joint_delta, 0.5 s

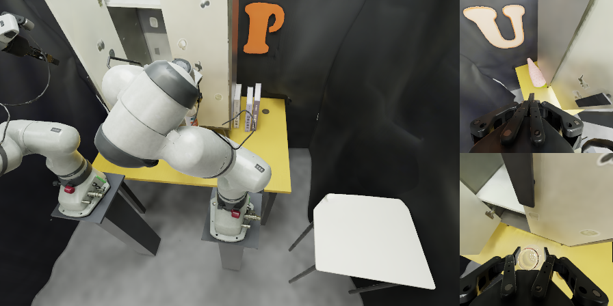R joints -28 -35 76 -154 71 159 -35, 402 -54 386, 46 18 -87, 37 -93 0, 58. L joints 2 -62 28 -157 2 128 39, 351 470 599, 57 -20 -80, -32 -95 1, 0. Camera -384 -383 1105, 59 9 -80, 15 -99 0

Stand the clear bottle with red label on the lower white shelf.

R508480482565434432522499 L464471519490481495540499
